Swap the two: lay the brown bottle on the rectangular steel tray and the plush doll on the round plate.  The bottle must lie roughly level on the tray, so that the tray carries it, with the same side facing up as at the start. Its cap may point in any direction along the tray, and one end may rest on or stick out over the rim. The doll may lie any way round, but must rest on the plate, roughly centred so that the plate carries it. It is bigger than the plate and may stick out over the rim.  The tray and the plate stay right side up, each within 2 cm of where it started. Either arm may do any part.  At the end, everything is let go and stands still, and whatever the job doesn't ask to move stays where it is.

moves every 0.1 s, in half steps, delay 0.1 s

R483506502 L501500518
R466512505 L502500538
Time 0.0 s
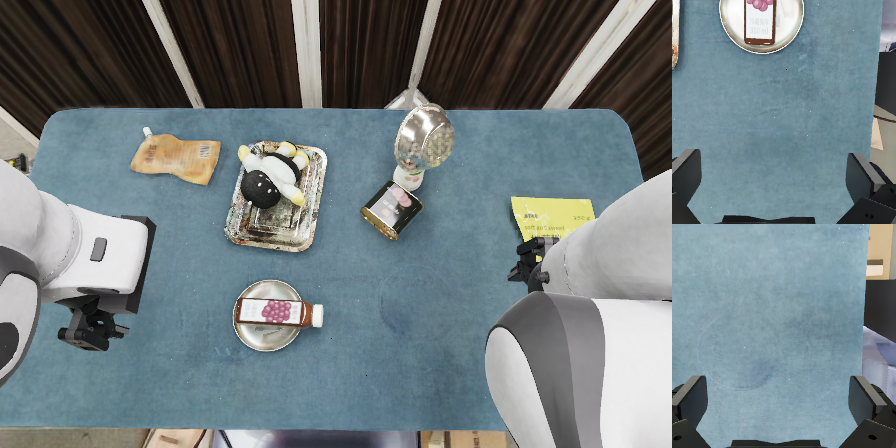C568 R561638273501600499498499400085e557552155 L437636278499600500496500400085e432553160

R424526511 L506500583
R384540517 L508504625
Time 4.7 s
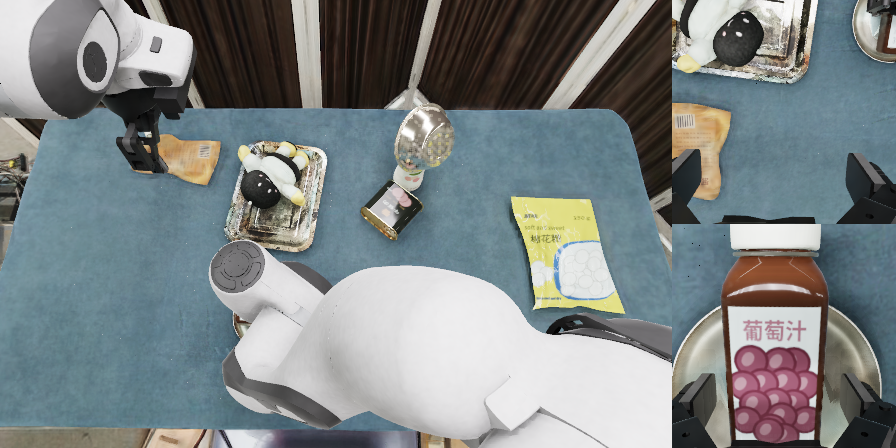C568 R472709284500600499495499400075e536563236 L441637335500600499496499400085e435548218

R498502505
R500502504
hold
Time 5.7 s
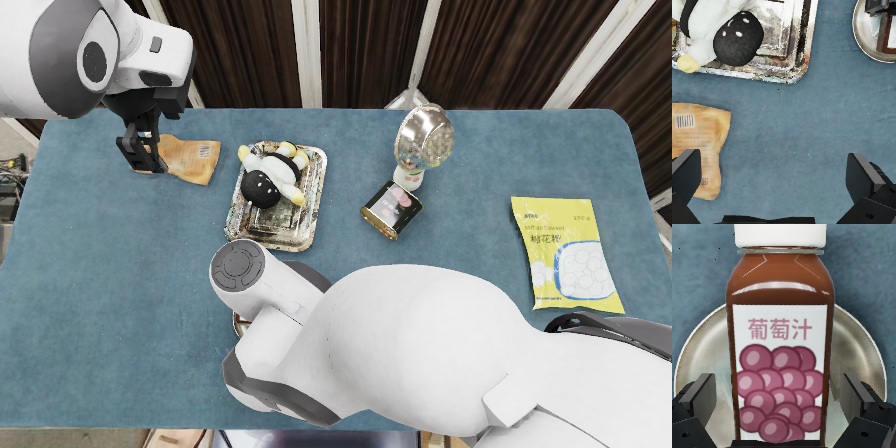C568 R472709285500600500494500400073e535563236 L441637335500600499496499400085e435548218

R500498500500500500460
R500498500500500500460
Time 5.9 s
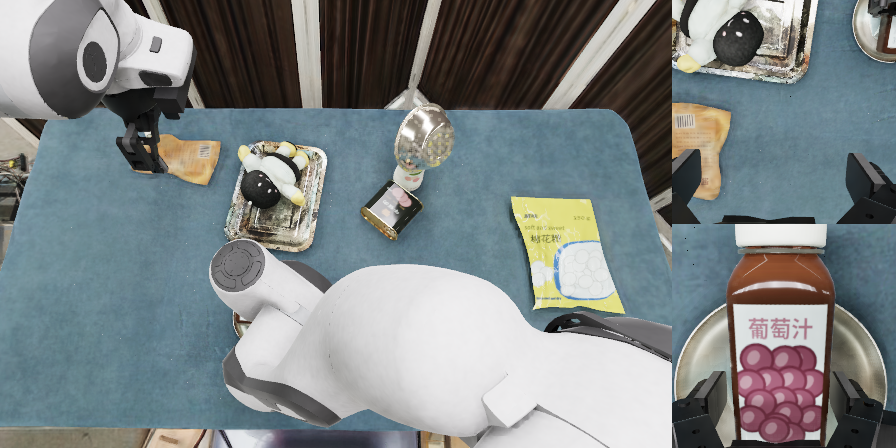C568 R472709285500600500494500400058e535563236 L441637335500600499496499400085e435548218

R500498500500500500460
R502498499500500500460
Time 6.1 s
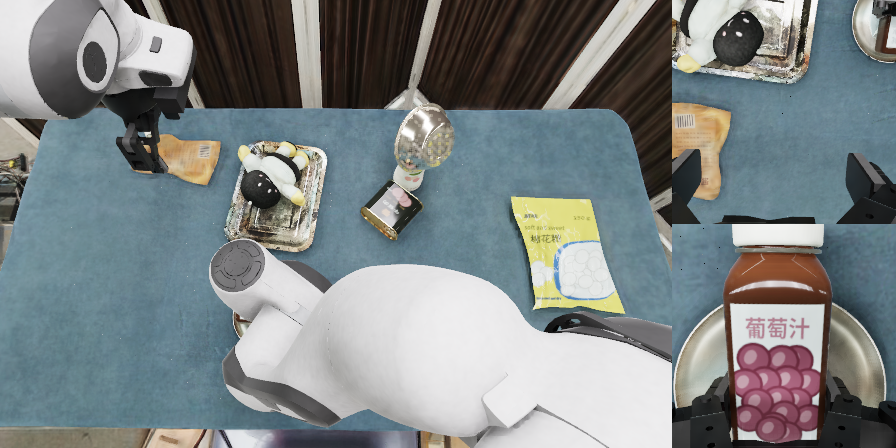C568 R472709285500600500494500400045e535563236 L441637335500600499496499400085e435548218

R502498499500500500460
R502498499500500500460
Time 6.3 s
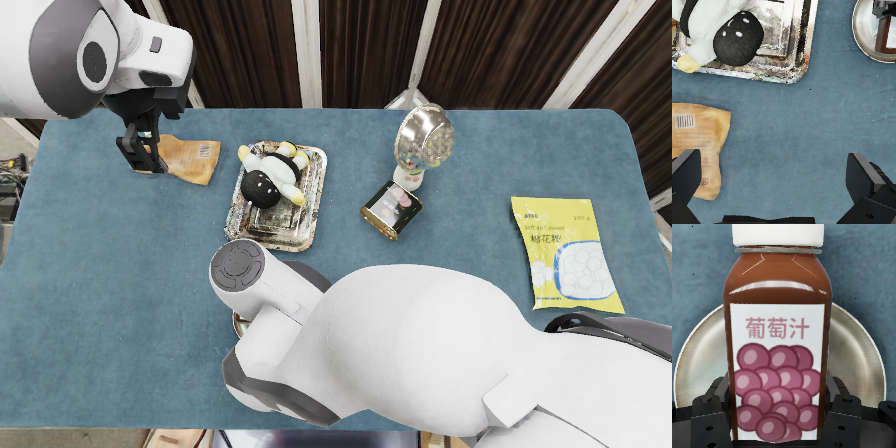C568 R472709285500600500494500400045e535563236 L441637335500600499496499400085e435548218

R502480499 L513512516503496501500
R502464499 L526522527503490501500
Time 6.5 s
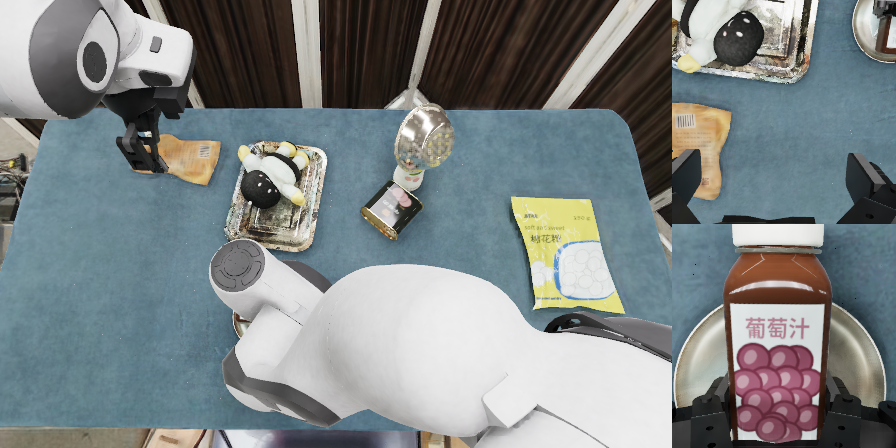C568 R472709285500600500494500400045e535563236 L441636335500600499496499400085e435548218

R507418501 L557548556500472500500
R513372502 L585572582498454501500
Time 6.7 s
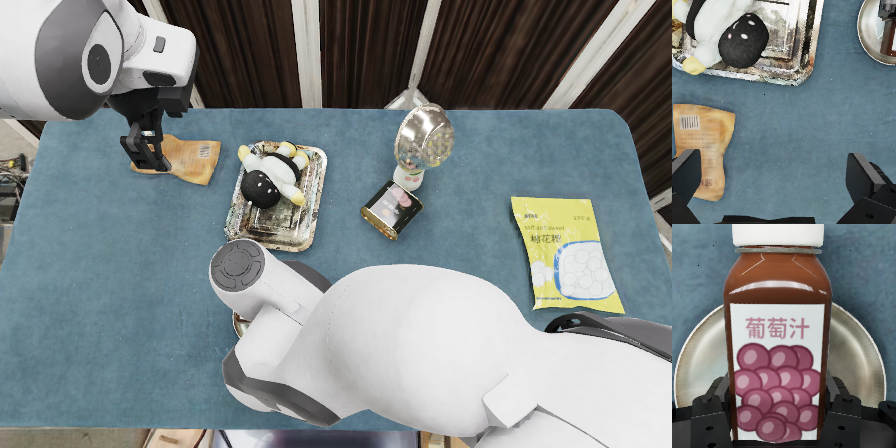C568 R472709285499600500494500400045e536563236 L442637336500600501498501400085e435548219

R552346513 L610592611497434499500
R593334520 L624604633497420499500
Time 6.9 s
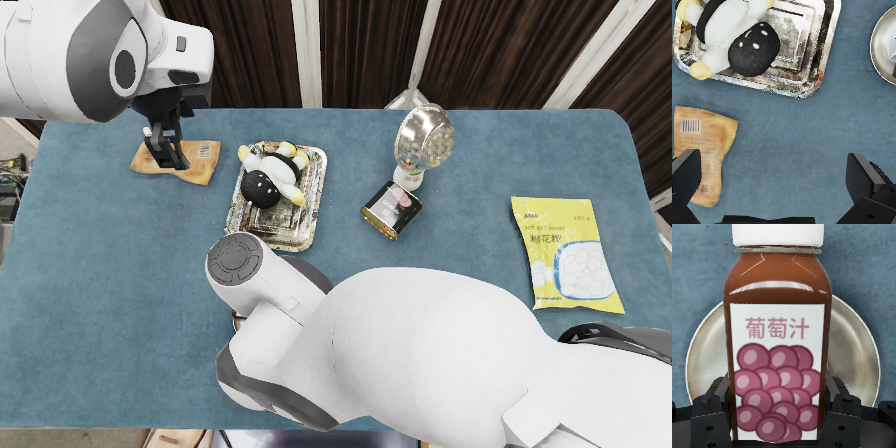C568 R471703286498600500492500400045e538560233 L448641340500600501509501400085e437550223

R642366528500496496490 L628612645496408500500
R679404529500496496490 L628616649496400500500
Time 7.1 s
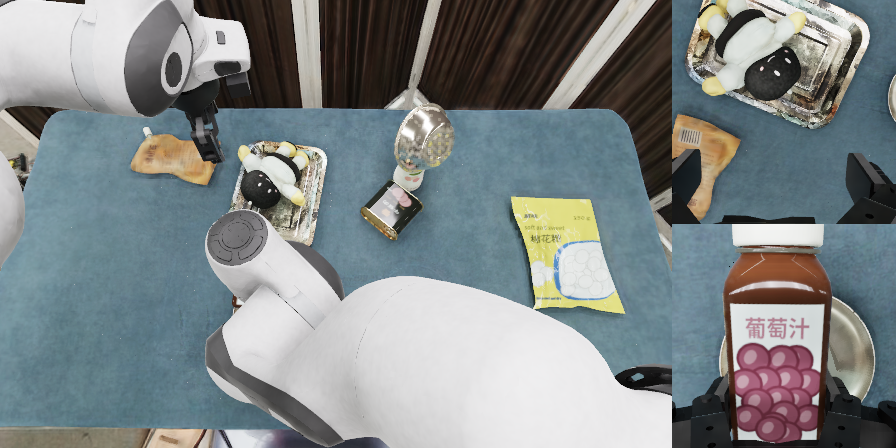C568 R476692290498600500492500400045e541556227 L457648347500600501528501404085e439553232

R695442529498496496490 L616630644497400499500
R699468527498494496490 L605644636498402501500
